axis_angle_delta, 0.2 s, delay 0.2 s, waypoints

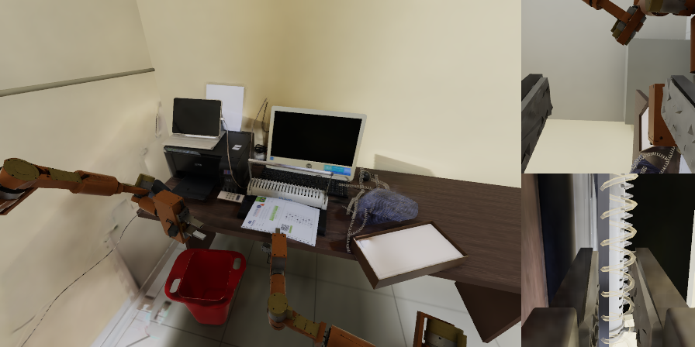R 709 -55 45, 100 -4 0, 0 -1 100, 9. L 596 178 183, -49 -87 4, -3 -3 -100, 39. Base. Camera 162 0 684, 82 1 -57, 2 -100 1

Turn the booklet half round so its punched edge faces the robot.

right position: 0.0 0.2 -1.3; rotation: -0.60 0.46 0.66 0.2; gripper: 0.0
left position: 0.0 0.0 -0.1; rotation: -0.10 0.28 -0.95 0.5; gripper: 3.9
base: 0.0 0.0 0.0
